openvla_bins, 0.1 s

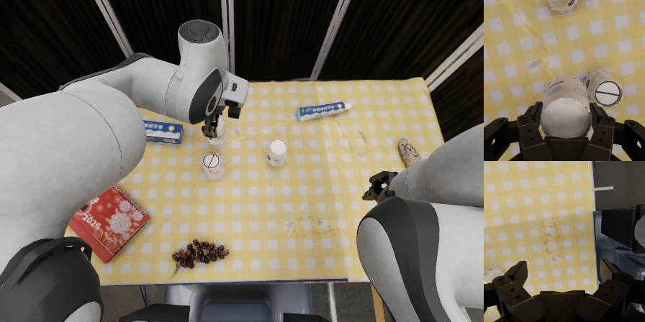R 256 118 539, -1 40 91, -7 91 -40, 85. L -74 -105 772, 0 37 93, -21 91 -36, 56. Camera 853, 0 -37 -93

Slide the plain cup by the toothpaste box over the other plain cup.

128 128 128 128 128 128 255 134 129 127 128 128 128 168
